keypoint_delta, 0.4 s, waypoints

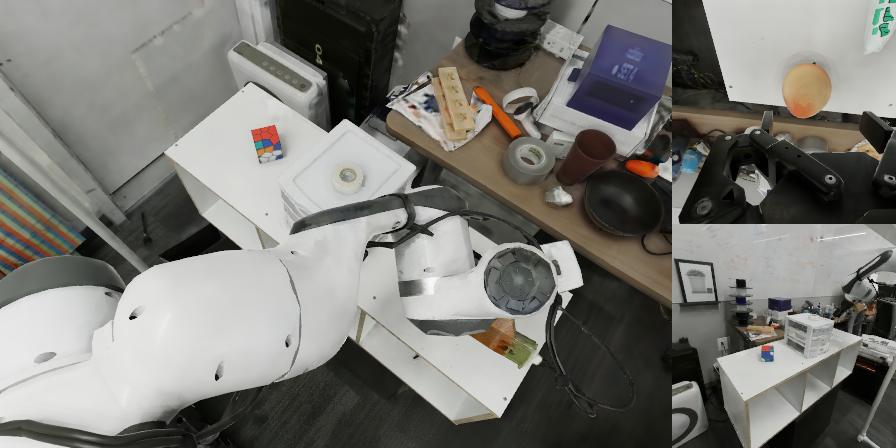R 295 724 263, 31 89 33, -82 7 57, 88. Camera 1142, 0 89 45, 100 0 0

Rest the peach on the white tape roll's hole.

R527582531503501497497501503
